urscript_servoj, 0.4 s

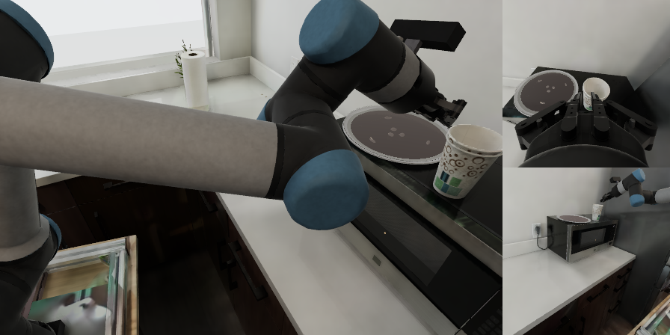R joints -195 -70 81 -157 -73 -21, 811 -5 470, 84 7 -54, 18 -97 15, 20. Camera 386 -333 705, 22 75 -62, 96 -29 0
servoj([-3.4018, -1.2161, 1.4165, -2.7463, -1.2817, -0.3711])
rq_move(194)

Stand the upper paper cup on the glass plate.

servoj([-3.3725, -1.1115, 1.2853, -2.7246, -1.3067, -0.3545])
